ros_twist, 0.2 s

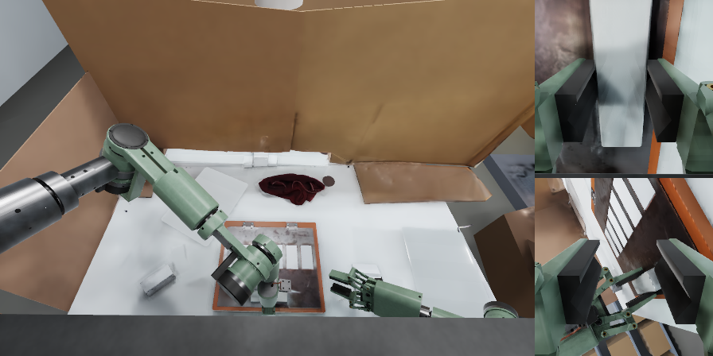R 308 -183 86, 45 80 -40, -45 -18 -88, 35. L 285 -6 32, 1 -2 -100, -100 -1 -1, 30. Base. Head 0 52. Camera 106 -1 783, 62 0 -78, 1 -100 0

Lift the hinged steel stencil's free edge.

right_twist: {linear: {x: 0.000, y: 0.000, z: 0.000}, angular: {x: 0.00, y: 0.00, z: 0.00}}
right_gripper: {position: 0.035}
left_twist: {linear: {x: 0.004, y: 0.000, z: 0.024}, angular: {x: 0.01, y: 0.11, z: 0.01}}
left_gripper: {position: 0.020}
cmd_vel: {linear: {x: 0.000, y: 0.000}, angular: {z: 0.00}}
head: {pan: 0.00, tilt: 0.00}
